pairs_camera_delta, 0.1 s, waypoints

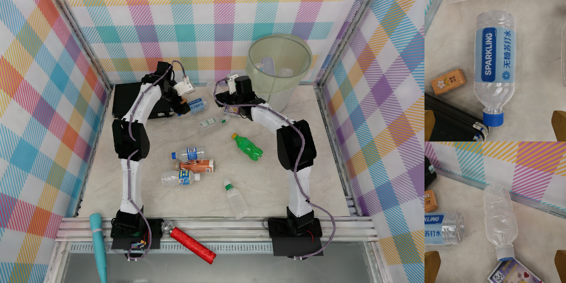R 70 -222 1065, -36 -40 84, 90 -39 20, 91. L -137 -189 1077, 37 11 92, 47 84 -29, 92. Camera 970, -2 -50 -87

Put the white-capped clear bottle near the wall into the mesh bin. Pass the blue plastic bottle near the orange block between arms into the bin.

R: position x=+6 y=+8 z=+30 rotation rx=-2.7 ry=+0.3 rz=-1.2 grip=+1 | L: position x=+1 y=-1 z=-2 rotation rx=+0.2 ry=+0.0 rz=-0.5 grip=-1
